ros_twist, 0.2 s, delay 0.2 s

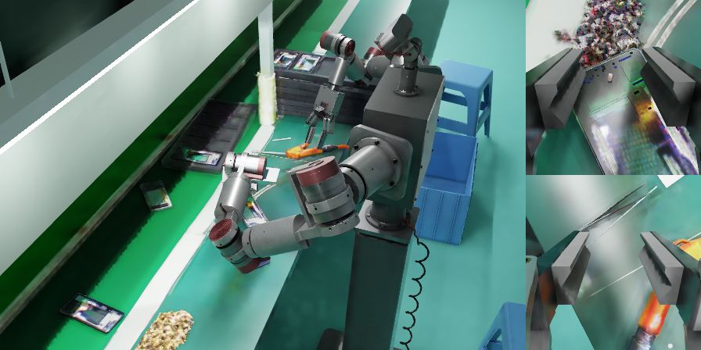R 276 -294 102, 18 38 -91, 91 -42 0, 39. L 428 -3 49, 19 -64 -75, -95 -31 2, 41. Camera -254 1518 1251, 31 -77 -56, -93 -37 0

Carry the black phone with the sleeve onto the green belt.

right_twist: {linear: {x: 0.000, y: 0.000, z: 0.000}, angular: {x: 0.00, y: 0.00, z: 0.00}}
right_gripper: {position: 0.040}
left_twist: {linear: {x: -0.022, y: 0.052, z: -0.018}, angular: {x: -0.11, y: 0.09, z: 0.81}}
left_gripper: {position: 0.081}
